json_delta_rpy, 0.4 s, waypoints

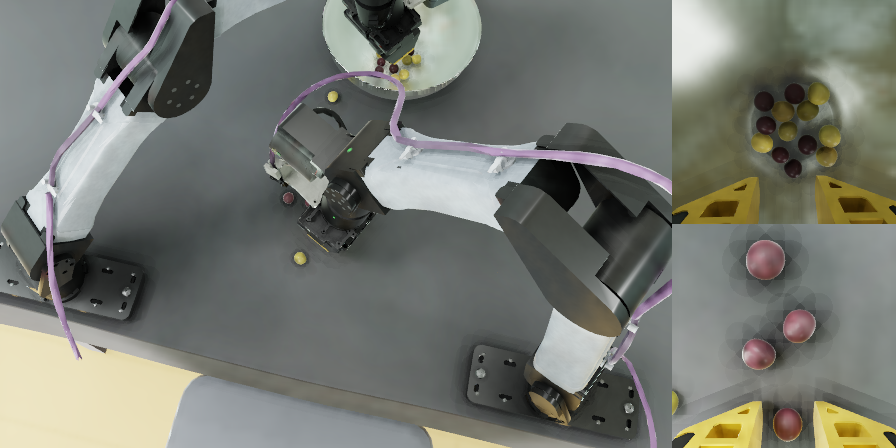R 149 -8 13, 8 16 -98, 90 -44 0, 22. L 404 -23 61, 17 -14 -98, -64 -76 0, 24. Camera -157 -78 858, 34 7 -94, 23 -97 0

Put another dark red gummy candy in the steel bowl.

{"right": {"position": {"x": -2.5, "y": -8.8, "z": -4.8}, "rotation": {"roll": -0.9, "pitch": 0.5, "yaw": -0.5}, "grip": 0.11}, "left": {"position": {"x": -22.4, "y": 32.6, "z": 87.4}, "rotation": {"roll": -6.7, "pitch": -8.2, "yaw": 1.9}}}
